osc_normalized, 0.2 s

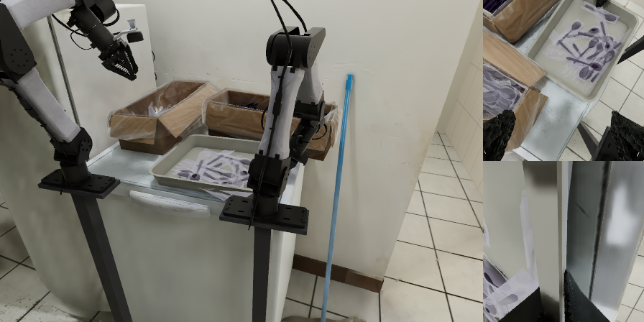R 273 -273 23, 2 39 -92, -7 -92 -39, 9. L 211 176 330, 25 -50 -83, -88 -47 1, 93. Camera -574 -360 542, 84 22 -50, 25 -97 0

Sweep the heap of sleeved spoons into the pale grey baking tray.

[0.011, 0.037, -0.007, 0.000, 0.000, 0.000, 1.00, 0.000, 0.000, 0.000, 0.000, 0.000, 0.000, -1.00]
